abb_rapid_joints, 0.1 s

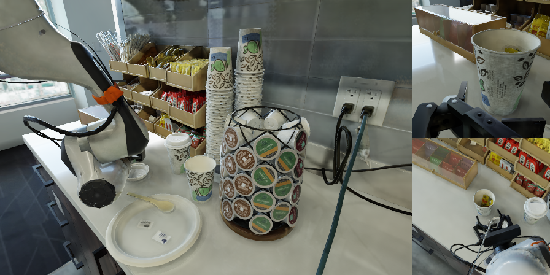R joints -12 26 1 -135 133 116 14, 627 25 73, 84 50 -21, 50 -86 -3, 88. Camera 52 -484 447, 85 31 -42, 33 -94 -2
MoveAbsJ [-12.3,25.9,0.8,-135.1,133.5,115.9,14.0], vmax, fine, tool0;
g_MoveTo 88.0;

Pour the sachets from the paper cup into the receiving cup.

MoveAbsJ [-10.7,30.5,1.4,-129.1,135.0,117.2,12.7], vmax, fine, tool0;
